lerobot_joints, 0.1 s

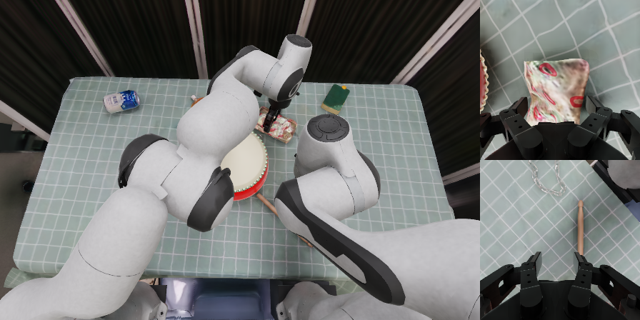R joints 26 -26 -22 -166 -20 132 112, 299 -232 141, -13 -11 -99, -70 72 1, 47. L joints -35 64 1 -54 -2 106 -139, 600 -167 20, -18 10 -98, 85 -48 -21, 85. Camera 128 -42 855, 36 -1 -93, 0 -100 1
{"right_j1.pos": 25.7, "right_j2.pos": -25.7, "right_j3.pos": -21.6, "right_j4.pos": -165.6, "right_j5.pos": -20.1, "right_j6.pos": 131.6, "right_j7.pos": 112.1, "right_grip.pos": 55, "left_j1.pos": -34.9, "left_j2.pos": 64.2, "left_j3.pos": 0.7, "left_j4.pos": -54.0, "left_j5.pos": -1.9, "left_j6.pos": 106.1, "left_j7.pos": -139.4, "left_grip.pos": 100}

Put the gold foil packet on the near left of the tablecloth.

{"right_j1.pos": 25.7, "right_j2.pos": -25.7, "right_j3.pos": -21.6, "right_j4.pos": -165.6, "right_j5.pos": -20.1, "right_j6.pos": 131.6, "right_j7.pos": 112.1, "right_grip.pos": 55, "left_j1.pos": -34.9, "left_j2.pos": 63.7, "left_j3.pos": 0.7, "left_j4.pos": -54.5, "left_j5.pos": -2.0, "left_j6.pos": 106.1, "left_j7.pos": -139.4, "left_grip.pos": 95}
